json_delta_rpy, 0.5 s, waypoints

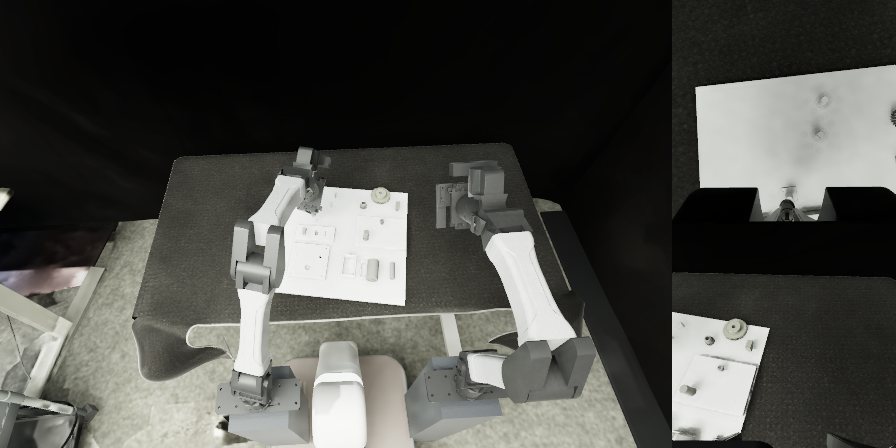R 340 -243 227, 74 2 -67, 2 -100 0, 73. L 493 111 64, 44 -13 -89, -28 -96 0, 10. Camera -164 48 996, 55 -1 -84, -5 -100 -3

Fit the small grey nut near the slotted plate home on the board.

{"right": {"position": {"x": 0.0, "y": 0.0, "z": -0.1}, "rotation": {"roll": 0.0, "pitch": 0.1, "yaw": 0.0}}, "left": {"position": {"x": -0.9, "y": -2.5, "z": -3.7}, "rotation": {"roll": 0.0, "pitch": 1.0, "yaw": -0.7}, "grip": 0.00}}
